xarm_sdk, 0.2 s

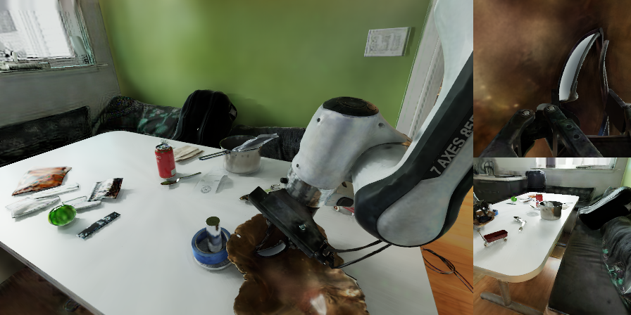R 494 249 37, 31 2 -95, 95 7 31, 51. Camera 242 568 439, 71 -56 -43, -63 -77 -3
arm.set_servo_cartesian([494.4, 249.0, 36.5, 162.2, 0.0, 94.2])
arm.set_gripper_position(488)

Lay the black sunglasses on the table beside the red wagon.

arm.set_servo_cartesian([494.1, 248.1, 38.8, 162.0, 0.4, 94.7])
arm.set_gripper_position(103)
